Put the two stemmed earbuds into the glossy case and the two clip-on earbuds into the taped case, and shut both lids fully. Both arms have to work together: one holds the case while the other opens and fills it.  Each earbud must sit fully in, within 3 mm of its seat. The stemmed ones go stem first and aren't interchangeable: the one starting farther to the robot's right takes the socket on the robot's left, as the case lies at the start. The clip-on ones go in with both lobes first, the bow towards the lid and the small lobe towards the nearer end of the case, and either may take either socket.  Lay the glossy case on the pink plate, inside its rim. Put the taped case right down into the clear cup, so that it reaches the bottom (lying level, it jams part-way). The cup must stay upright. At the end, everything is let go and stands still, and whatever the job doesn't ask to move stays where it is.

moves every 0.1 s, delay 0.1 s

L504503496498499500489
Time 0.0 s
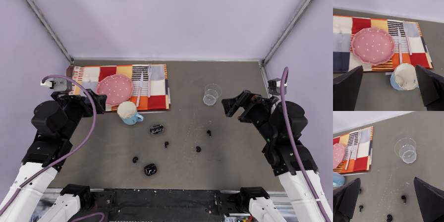C563 R560635333479532592592539508089 L432637341511525596597477495089

L508507491495499500489
L516514482490497500492
L519518474486495499500
L516516474486493499500
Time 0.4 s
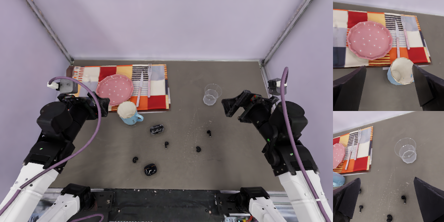C563 R560635333479532592592539508089 L436639339512529595597478494078

L513516473485490499500
L511514473485489500500
L513514473485488500500
L515517471484488500500
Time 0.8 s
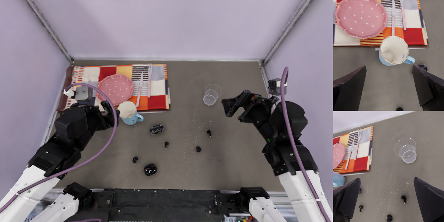C563 R560635333479532592592539508089 L446647329512545588597478498078

L513520471483487501500
L511520472483487501500
L511519471484486501500
L512518471484486501500
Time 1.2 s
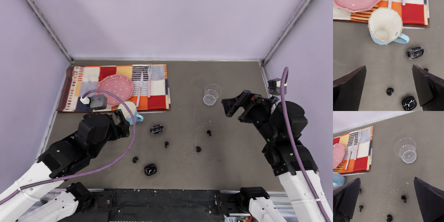C563 R560635333479532592592539508089 L454654319508561579598480506078

L514518471484487501500
L514518471484487501500
L514518471484487501500
L514517471485487501500
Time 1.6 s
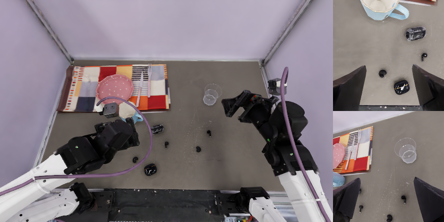C563 R560635333479532592592539508089 L462661309503574567597483515078

L515517471485488501500
L516518470484488501500
L518517470484489501500
L520518468483490500500
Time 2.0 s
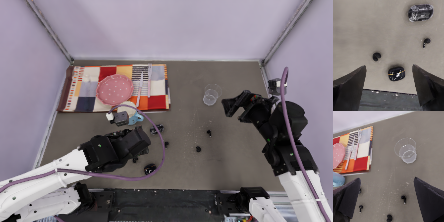C563 R560635333479532592592539508089 L469668300497584555596488524078

L521518467482491500500
L521518467482491500500
L519515470483492501500
L516513473485493501500
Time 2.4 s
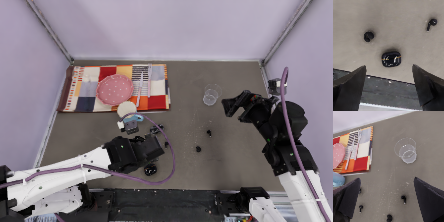C563 R560635333479532592592539508089 L475673292494591542595492530078

L513509477488494501500
L509506481490494501500
L507504484492495501500
L504503487493496502500
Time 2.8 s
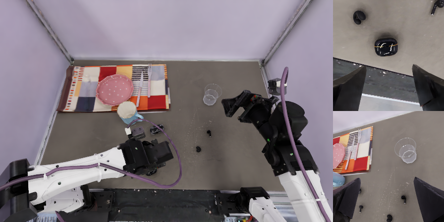C563 R560635333479532592592539508089 L482678286494595530593495535078

L501501491495497502500
L500500492495498503500
L500500493496498503500
L501501492495498503500
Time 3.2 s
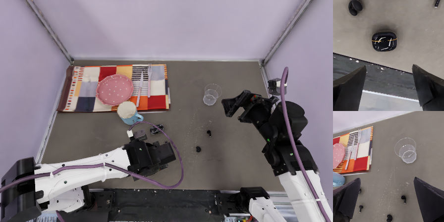C563 R560635333479532592592539508089 L484680283494597525593496538078

L501502491495498503500
L500501492496498503500
L499499494497498503500
L498498496498499502500
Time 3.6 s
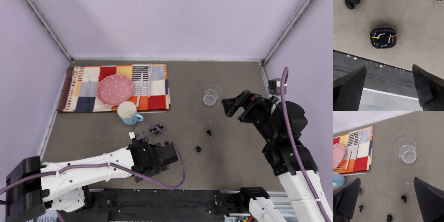C563 R560635333479532592592539508089 L485681281493597522592498539078

L497497497498499503500
L496497498499499503500
L496497498499499503500
L495497498499499503500
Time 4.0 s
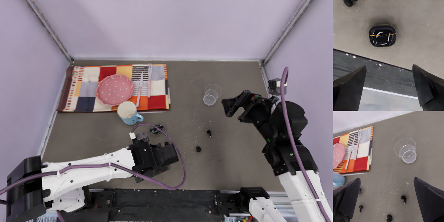C563 R560635333479532592592539508089 L486681281494598521592498539078

L495498498499499503500
L496499499
L497500499
hold
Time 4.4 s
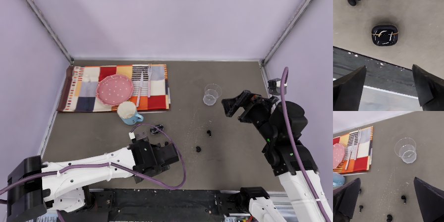C563 R560635333479532592592539508089 L485680280492598520592500540078

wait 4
L499505502
L498511503
L496523505501499500500
L493532506
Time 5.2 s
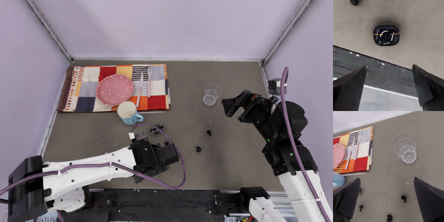C563 R560635333479532592592539508089 L485681280491598520592501540078

L492536507500499500500
L495532510
L499526510
L500522509
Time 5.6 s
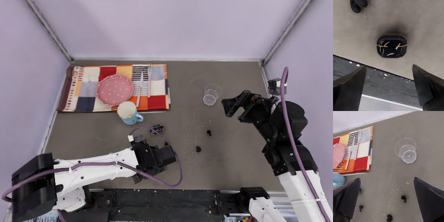C563 R560635333479532592592539508089 L482689281489598519591503542078

L499519507
L498517506501501499500
L498515505
L497515504
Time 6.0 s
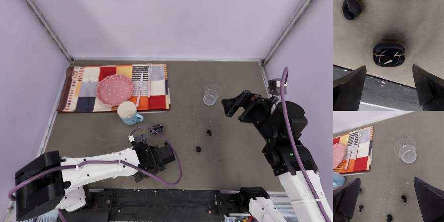C563 R560635333479532592592539508089 L482694282490598519591501542078

L496515504
L495515505
L496512504
L496509504
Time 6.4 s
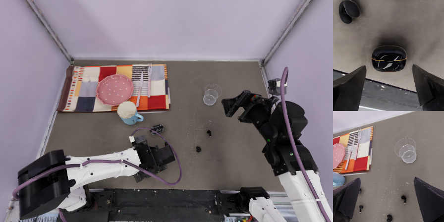C563 R560635333479532592592539508089 L482696282490598519591501542078

L496507503
L495507503
L495507502
L494507502
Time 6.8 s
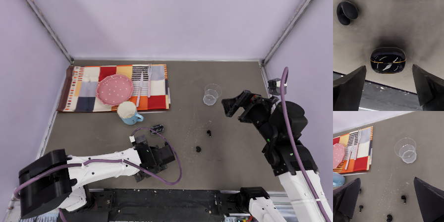C563 R560635333479532592592539508089 L483697283490598520591500542078

L495505502
L498503502
hold
hold
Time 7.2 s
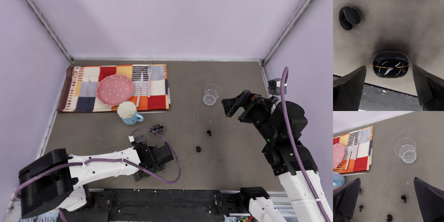C563 R560635333479532592592539508089 L481698283490598519591501542078

hold
hold
hold
L499500500500499500460
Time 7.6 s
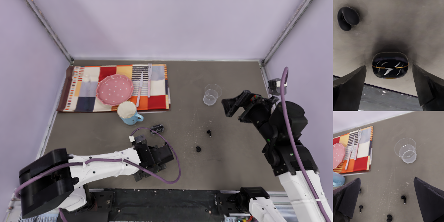C563 R560635333479532592592539508089 L481698283490598519591501541078

L499500500500499500460
L499500500500499500468
L499500500500499500482
L500500500500499500482
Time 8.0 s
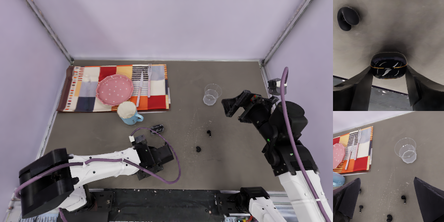C563 R560635333479532592592539508089 L481698283490598519591501541054

L500500500500499500482
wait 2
L500493500
L500487499
L502472498501500499490
L503457498502501499490
L505458499502501498490
L507458504507505495490
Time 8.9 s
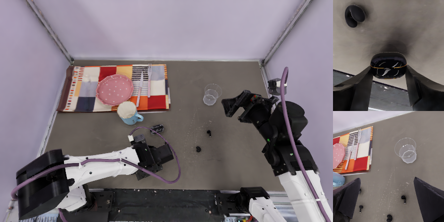C563 R560635333479532592592539508089 L481694283490598519591501542054

L505464506510509495490
L505466510514513493490
L508465515518517491490
L510466518521519490490
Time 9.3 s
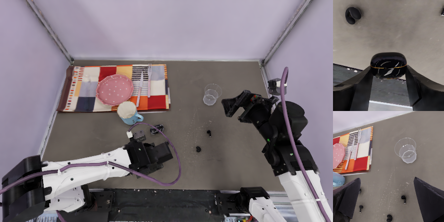C563 R560635333479532592592539508089 L483685285496596528593493537054

L511469519522521490490
L513471520523521489490
L516470522523522488490
R498499498501497500460 L518468523524522487490
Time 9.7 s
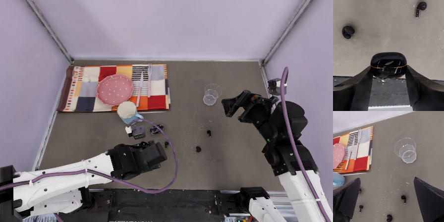C563 R560635333479532592592539508089 L483679289510590543596480519054

R496498495502495500460 L520465524524522487490
R491496489504488499460 L521464525525521486490
R487494483506481498460 L521463527525520486490
R483491479508475497460 L521462527526520485490
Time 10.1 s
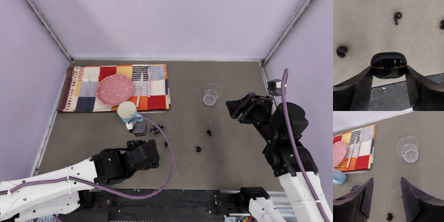C563 R559634332475531592591539512038 L485673294528579554595470495054

R479491476509471497470 L522460526526521485490
R475493476509468497491 L524457524526522484490
R473494476509467497500 L526455522526524483490
R473493478510466497500 L527453521526524482490
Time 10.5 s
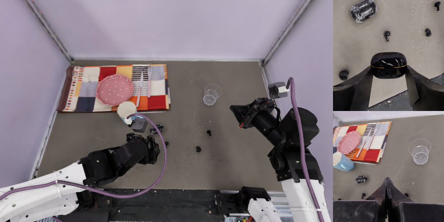C563 R556632327456525586587536534000 L486668301543565562590465475054

R473492479510466497500 L528452519526525482490
R473491482511466497500 L528449518527526482490
R473489485512466497500 L528447517528526481490
R473486489513467497500 L527445516529526481490
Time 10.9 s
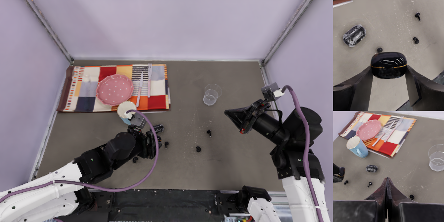C563 R549631322433520572574531560000 L489664307559550563580462455054

R474479492515467497500 L527443514530527481490
R474474495517468498500 L527442513530527481490
R472474495517467498500 L527444512530527481490
R468477495516466499500 L525446510530527482490
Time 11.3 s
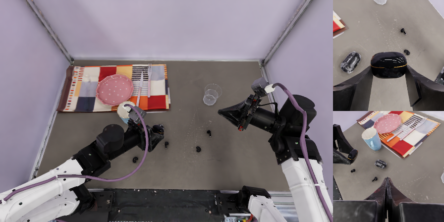C563 R544631322419518556559527577000 L492657313573533560568462438054

R467480496514466499500 L523445508531528482490
R467483497513467499500 L522443507533528482490
R467484497512468499500 L520442505534528482490
R466485498511468500500 L520439504535527481490
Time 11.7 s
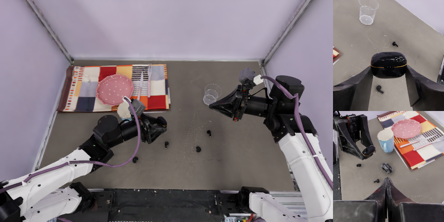C563 R534626326406516529531513594000 L496652320587514548549466420054

R465486498510468500500 L519434504536527481490
R463489494508471501500 L518430505537526481490
R464493489505475502500 L515431503536524481490
R473494482502482503500 L511442497530520485490
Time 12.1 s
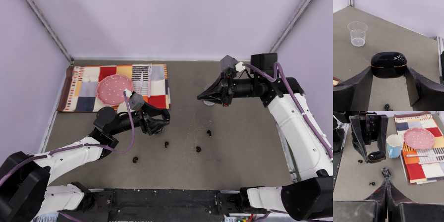C563 R525624331402518506507502600000 L500646324594498533532475409054

R477491482501488504500 L508453491524516488490
R480490485500493505500 L505460489519512491490
R480490487500495505500 L504465491516509492490
R481490489499496505500 L503470494514507494490
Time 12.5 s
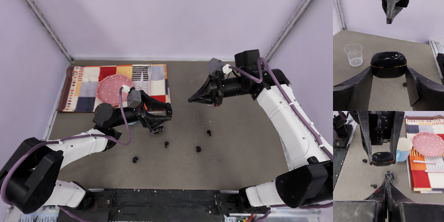C563 R518625329402519494494500600000 L502638326597483519517488402054

R485488491500497504500 L503474496512506495490
R488488493500497503500 L503476496511506495490
R489491492499498503500 L502477497510505496490
R489493492499498502500 L502479497509504496490
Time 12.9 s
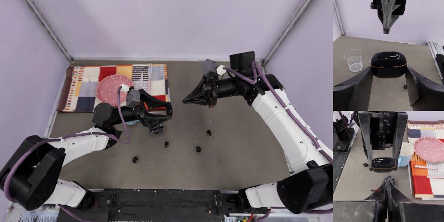C563 R513625328402517492492499600000 L503636325597480514513493401054

R488494492 L502479496509503496490
R490493493 L502479497509503496490
R493493493 L502482497508503497490
R496493493 L501489497505502498490
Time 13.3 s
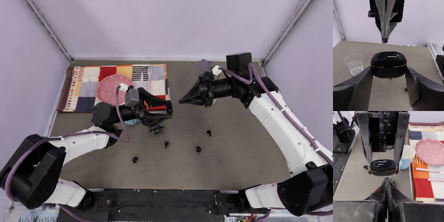C563 R510625328402516491491500600000 L503632325597477511511497401054

R498493493 L501496498
R498493492
R498494491 L500502500
R499494492 L500502500
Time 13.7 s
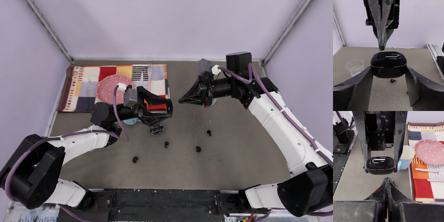C563 R510624328402516491491500600000 L503630325596475509510501400054

R499496494 L500502500
R500499497 L500502500
L500502500
L500502500
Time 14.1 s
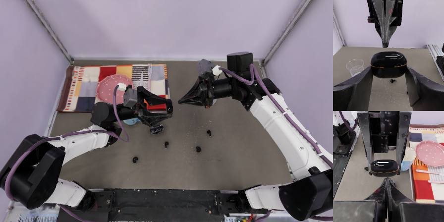C563 R509623326402516491491499600000 L503630325596475509510501400054

L500502500
L500502500
L500502500
L500502500
L500502500
L500502500
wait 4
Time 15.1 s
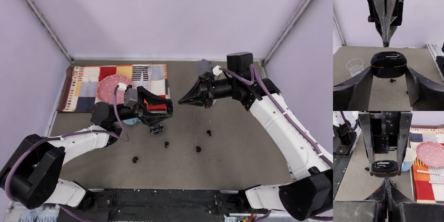C563 R509623326402515491490499600000 L503630325596475509510500400054

R498503499500498501500
R495504497500496502500
R492505497500497502500
R489504498
R486503501
R484497503
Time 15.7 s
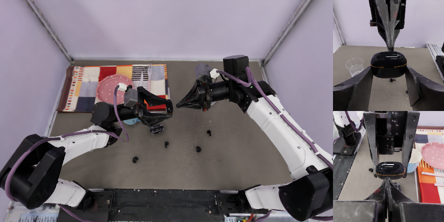C563 R508625324402514487487502599000 L503630324597476509510500400054

R484495505504501501500
R484495506504502500500
R485495506504502500500
R485495504504502500500
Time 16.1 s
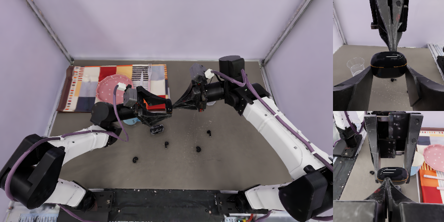C563 R504625324402513486486503599000 L502631325596476511511500401054

R486496502504501501500 L502499498
R488496501505500501500 L503498497
R489494500505500501500 L504498496
R489493500505499501500 L505497495
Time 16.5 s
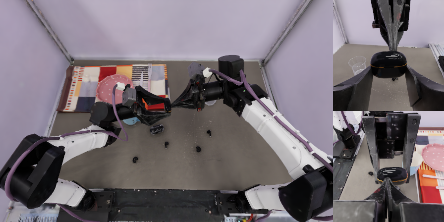C563 R503625325402513487488504599000 L502631326596476512512499401054

R489491499505499501500 L505497495
R489490499505499501500 L505497495
R490489499505499501500 L505497495
R490488499505499501500 L505497495
R490487499505499501500 L505497495
R490486499505499501500 L505497495
R490485499505499501500 L505497495
R490483499505499501500 L505497495
R490482499505499501500 L505497495
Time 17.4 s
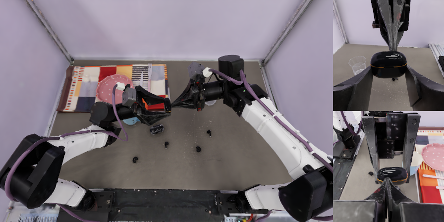C563 R503625325402513488488504599000 L502631326596476512512499401054

R490482499505499501500 L505497495
R491485499505499500500 L505497495
R492488500504500500500 L505497495
R496490504504501500500 L502497498
